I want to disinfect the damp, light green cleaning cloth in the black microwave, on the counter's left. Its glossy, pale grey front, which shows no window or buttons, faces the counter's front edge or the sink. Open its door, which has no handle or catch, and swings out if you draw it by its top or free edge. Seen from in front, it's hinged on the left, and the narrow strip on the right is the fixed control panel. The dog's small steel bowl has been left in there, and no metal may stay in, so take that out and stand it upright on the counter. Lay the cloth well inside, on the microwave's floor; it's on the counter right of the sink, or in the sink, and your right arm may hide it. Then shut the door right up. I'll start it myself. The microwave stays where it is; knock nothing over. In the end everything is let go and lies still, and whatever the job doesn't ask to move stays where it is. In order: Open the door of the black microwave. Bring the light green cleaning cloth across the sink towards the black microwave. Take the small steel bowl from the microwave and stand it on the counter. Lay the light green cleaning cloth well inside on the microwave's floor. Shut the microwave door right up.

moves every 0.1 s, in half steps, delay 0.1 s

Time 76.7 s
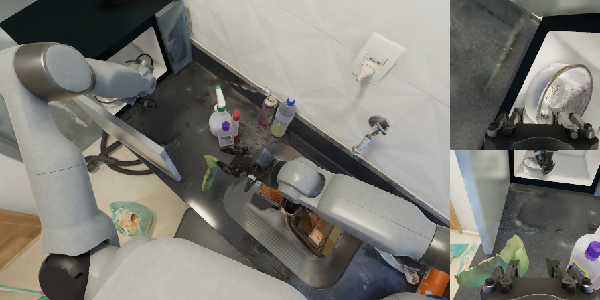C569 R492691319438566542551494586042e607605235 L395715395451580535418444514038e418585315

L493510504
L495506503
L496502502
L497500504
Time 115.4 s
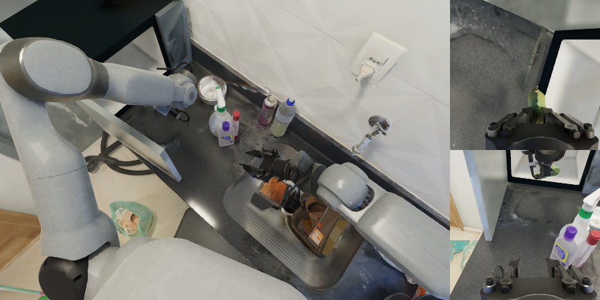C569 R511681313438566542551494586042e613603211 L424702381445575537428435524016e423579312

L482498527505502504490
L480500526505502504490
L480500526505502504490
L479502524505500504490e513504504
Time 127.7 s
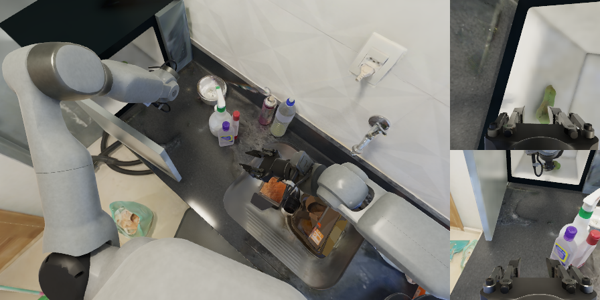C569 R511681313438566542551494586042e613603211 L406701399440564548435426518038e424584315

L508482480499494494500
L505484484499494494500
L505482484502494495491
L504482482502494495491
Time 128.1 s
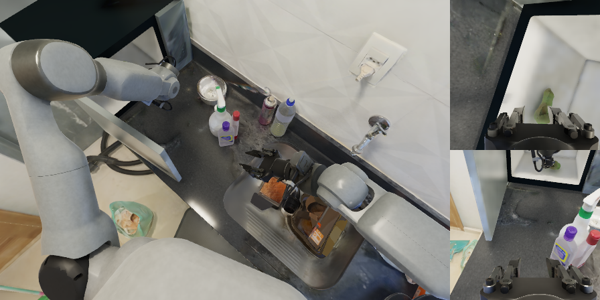C569 R511681313438566542551494586042e613603211 L408698395440566545432428515036e422580312

L508482480501496493494
L506480481501494493500
L505480479501494493500
L506480481500494496500
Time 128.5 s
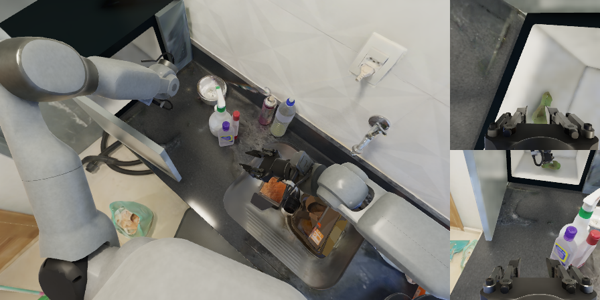C569 R511681313438566542551494586042e613603211 L409693392442569544428432512030e420576309

L505480479500494496500e500478482
L508484485500496496500
L506482486502496495491
L504482482502496495491
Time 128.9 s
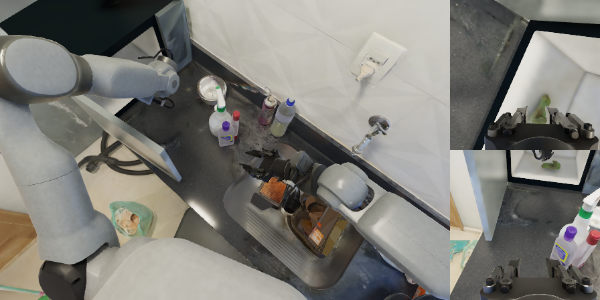C569 R511681313438566542551494586042e613603211 L411690388443571541425434509028e420572306

L506478481502496495494
L505480479501494493500
L506480481501494493500
L506480481501496493500
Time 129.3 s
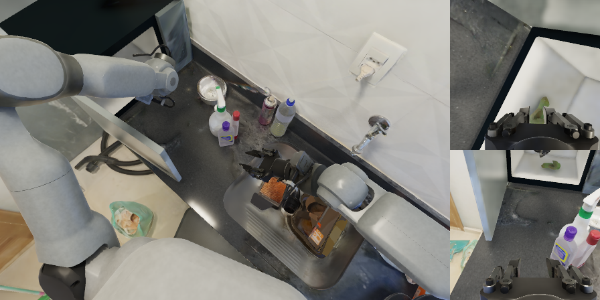C569 R511681313438566542551494586042e613603211 L412685384444573540423437506023e418568302

L508480480501496493500
L504484482500496496500
L505484484500496496491
L506484481502496495491
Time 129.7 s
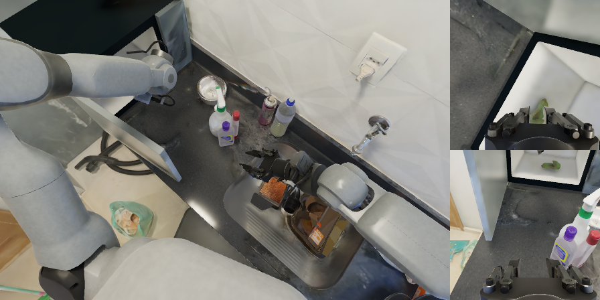C569 R511681313438566542551494586042e613603211 L414682381446574539420440504022e416566299

L508480480501496493493
L507480478501496493500
L506480481502494495500
L508482480501494493500
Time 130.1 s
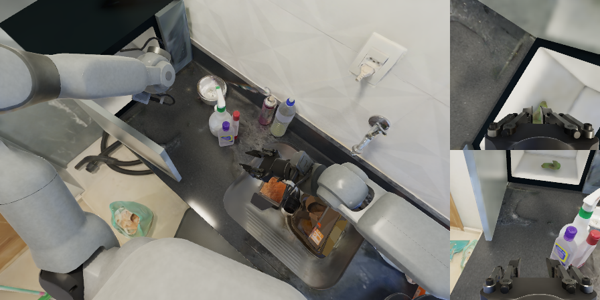C569 R511681313438566542551494586042e613603211 L415678376448577537418443500014e413562294

L508480480501496493500
L505480484502498495500
L504484482502496495494
L506484481502496495494
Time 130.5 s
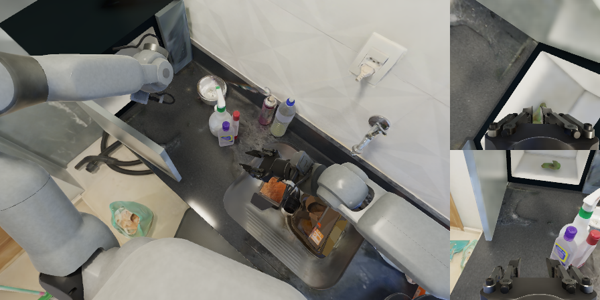C569 R511681313438566542551494586042e613603211 L417674373450578537415447498012e411559289

L509480482501496493495
L508480480501496493500
L506480481501496493500
L507482478501496493500
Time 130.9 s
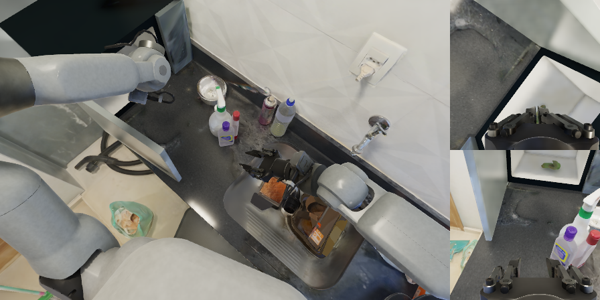C569 R511681313438566542551494586042e613603211 L418670369452580536413451495005e409557285

L507482478502496495500
L507484483502496495500
L505484484502496495494
L504480482502496495494
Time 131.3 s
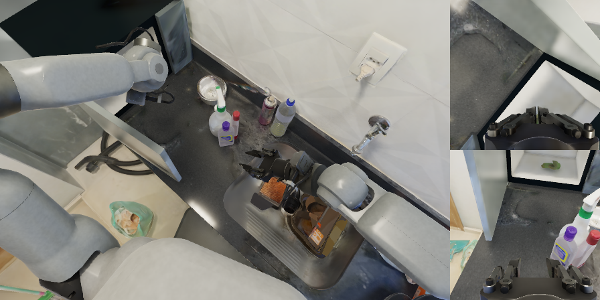C569 R511681313438566542551494586042e613603211 L419667365454582535412454493003e408555281

L508480480501496493500
L508480480501498493500
L507482478502498495500
L506482477502496495500
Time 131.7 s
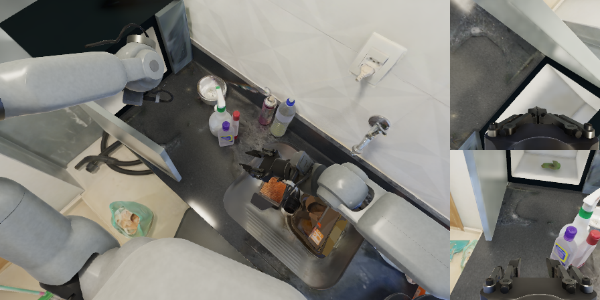C569 R511681313438566542551494586042e613603211 L421662361457583535410458490000e405553275

L507482478503496492500
L506482486504496494500e478500480
L505486484502496495500
L508486480501498493500
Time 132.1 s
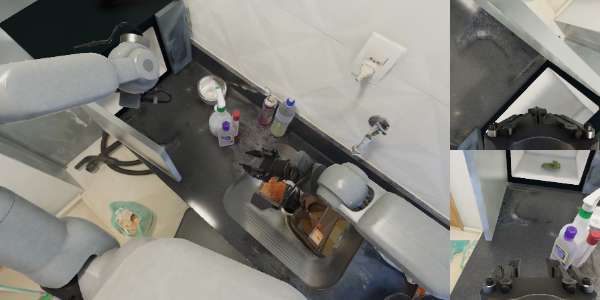C569 R511681313438566542551494586042e613603211 L422659357460585535409462487000e402552270

L507482478501498493500
L506482477501496493500
L506484477501496493500
L507482478501496493500
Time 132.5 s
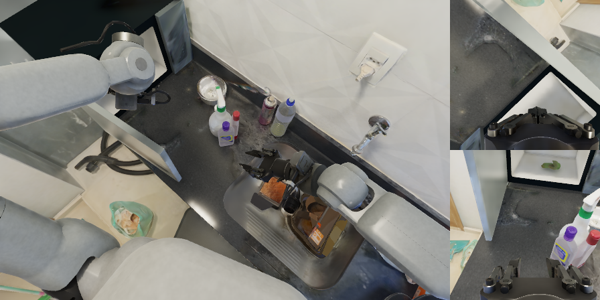C569 R511681313438566542551494586042e613603211 L424655352463586534407466485000e399552265

L507482478501496493500
L504486482502498495500e475506481
L503490479502498495500e470508481
L503494474500498491500
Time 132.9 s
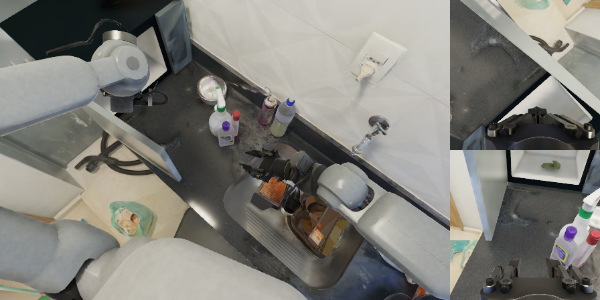C569 R511681313438566542551494586042e613603211 L425652348466588534406470483000e396552260

L502492472500498491500
L499492471499496494500
L499494471499496494500
L497494472499496494500
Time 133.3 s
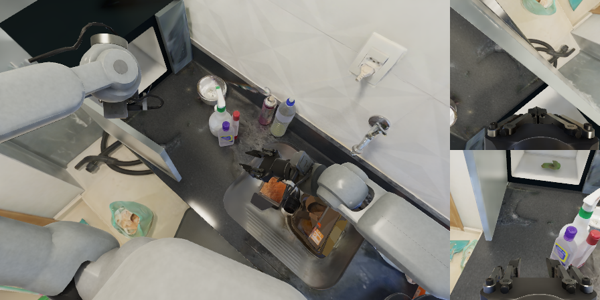C569 R511681313438566542551494586042e613603211 L425650343469589533405474481000e392553256

L497494472498496492500
L498494479499498494500
L498496479499498494500
L497498472497498495500
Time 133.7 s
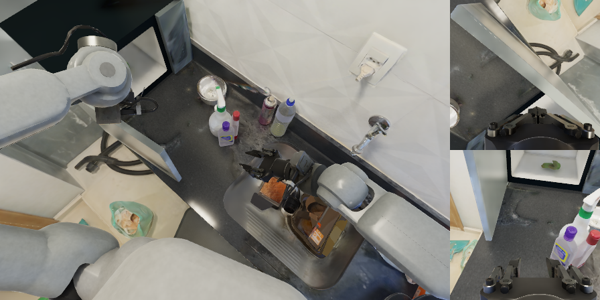C569 R511681313438566542551494586042e613603211 L425649337473591532404479479000e388554249

L496498471499498494500
L496496471498496492500
L496498471498496492500
L497496472499496494500
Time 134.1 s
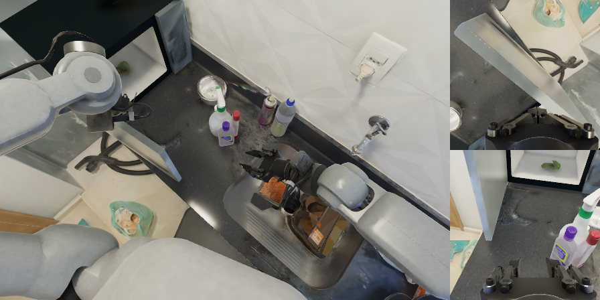C569 R511681313438566542551494586042e613603211 L424648331477592531404483478000e385555244

L498498470496498493500
L497498477497498495500
L498504479499498494500
L500512473499496494500
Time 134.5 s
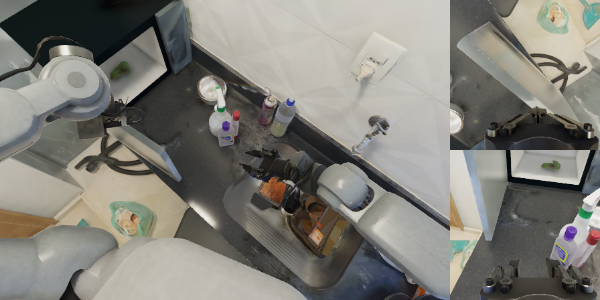C569 R511681313438566542551494586042e613603211 L424647326480593529404486477000e382557239

L502516472498496492500e491508473
L500516473499498494500
L499514476499498494500
L502512477499496494500
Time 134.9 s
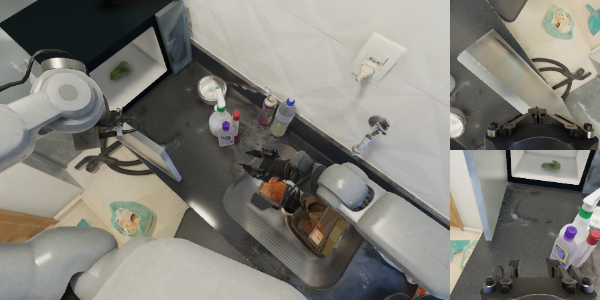C569 R511681313438566542551494586042e613603211 L424650321483594528404490475000e380559234

L502512481497496495500
L502514490
L503518496
L503520501
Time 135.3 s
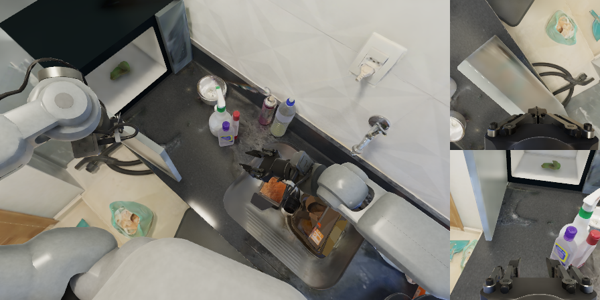C569 R511681313438566542551494586042e613603211 L425652318485595527404492474000e379560233

L502520499
L502516499
L502516499
L503514501
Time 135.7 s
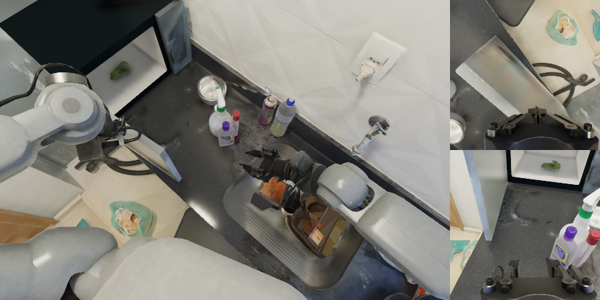C569 R511681313438566542551494586042e613603211 L425655318485595527404492474000e379560234

L502514499
L501514502
L501514502
L502514499
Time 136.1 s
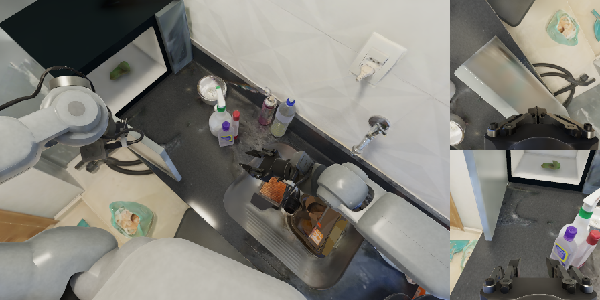C569 R511681313438566542551494586042e613603211 L426657318485595527404492474000e379559235

L502512499
L502512499
L503512501
L503514501
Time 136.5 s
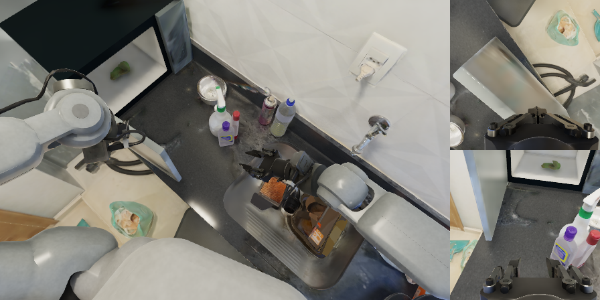C569 R511681313438566542551494586042e613603211 L426659318485595527404492473000e379559237

L501514502
L500512500
L500508500
L500504500
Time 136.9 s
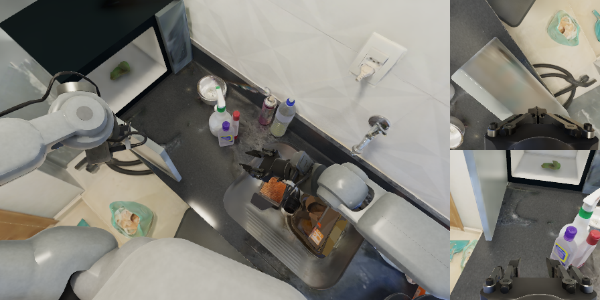C569 R511681313438566542551494586042e613603211 L426660318485595527404492474000e379559238

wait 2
L507502510
L514502520502500499500
L518500527
L518498527504500500500
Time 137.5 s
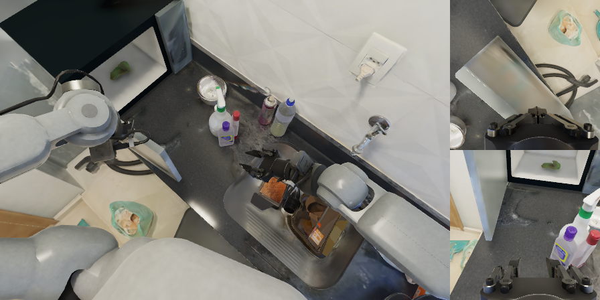C569 R511681313438566542551494586042e613603211 L428661321486595527404493474000e381558242

L517498529
L515498526
L515498526503498501500
L516496528
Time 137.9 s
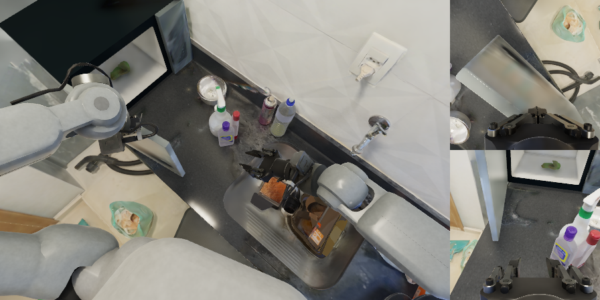C569 R511681313438566542551494586042e613603211 L431661325485595529404493473000e383556246

L517498529504498500500e511496530
L517498529e508498529
L516498528504500498500
L514498529
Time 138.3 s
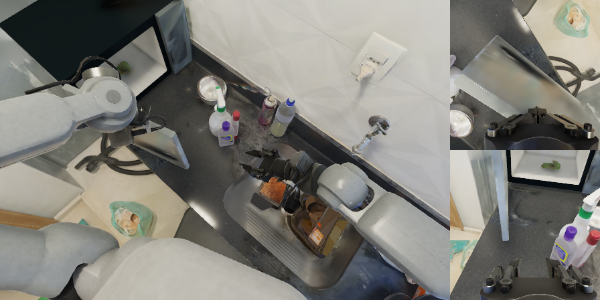C569 R511681313438566542551494586042e613603211 L435661331485594531404494472000e387555252

L516498528504498500500
L514498529
L514498527504498500500
L511498530
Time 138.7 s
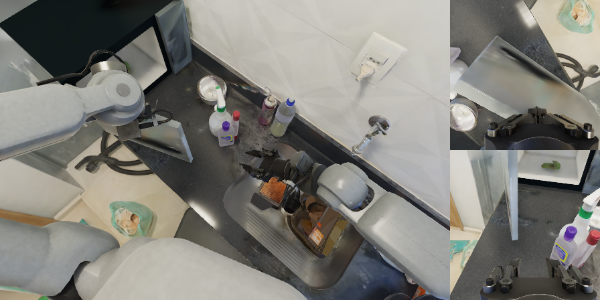C569 R511681313438566542551494586042e613603211 L437661336485593533405495471000e390554257

L511498530503500501500
L512498532504500500500
L512498532
L512498532504498500500
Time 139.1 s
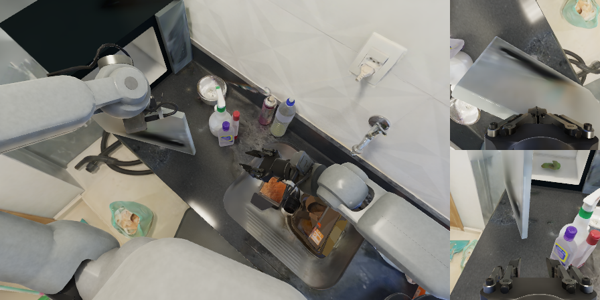C569 R511681313438566542551494586042e613603211 L439661341485593535405496470000e393553261

L512498532
L510498529504498500500e506504526
L508498529e504506525
L506498530504500500500
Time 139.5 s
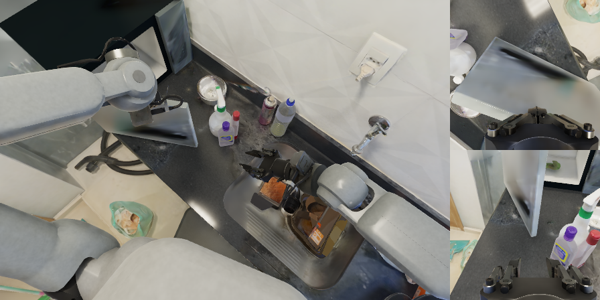C569 R511681313438566542551494586042e613603211 L441662347485592537405496469000e395554265

L506498533
L507498532504498500500
L508498534
L506498535504498500500
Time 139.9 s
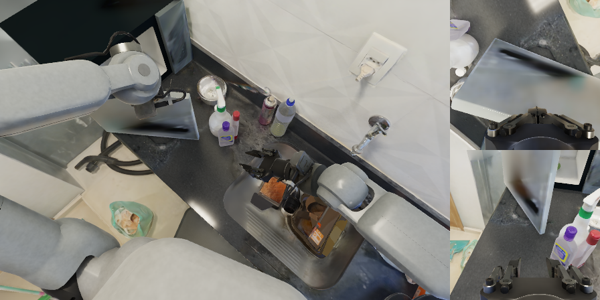C569 R511681313438566542551494586042e613603211 L442662353484591539405497468000e397554269

L506498535
L506498530
L505496531504500500500
L503496532
